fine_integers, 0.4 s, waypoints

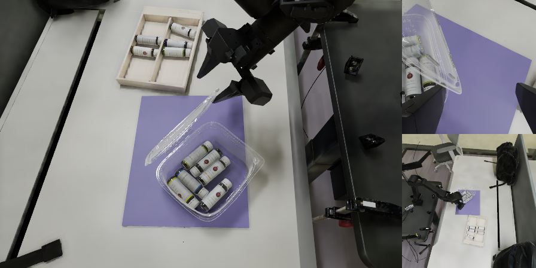R 452 21 142, 67 31 -68, 51 -85 11, 60. Camera 437 349 577, 5 -45 -89, -100 -7 -2
45162,2116,14169,-26623,-7984,-12013,5988

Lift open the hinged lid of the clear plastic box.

47608,1521,13474,-26672,-4991,-11540,5975
